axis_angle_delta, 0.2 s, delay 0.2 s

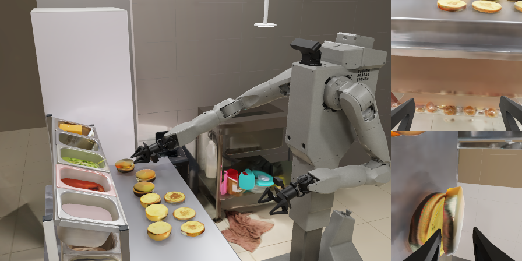R 886 -359 61, 95 10 -30, 30 2 95, 34. L 451 245 17, 93 -1 -35, 0 -100 2, 89. Base. Camera 1274 1470 895, -35 -87 -34, -93 37 0

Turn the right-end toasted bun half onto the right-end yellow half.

right position: -4.8 -1.1 0.1; rotation: -0.26 0.58 -0.77 0.6; gripper: 3.4
left position: 0.0 0.0 0.0; gripper: 8.9
base: 0.0 0.0 0.1
